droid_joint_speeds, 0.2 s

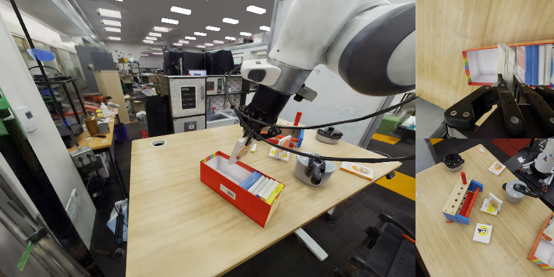R joints 20 1 18 -122 -16 139 -51, 506 352 212, 32 3 -95, -94 -13 -32, 13. Camera 241 647 406, 77 -46 -45, -50 -86 2

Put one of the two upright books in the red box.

[0.01, 0.07, 0.01, 0.02, -0.05, 0.05, -0.07, 1.00]
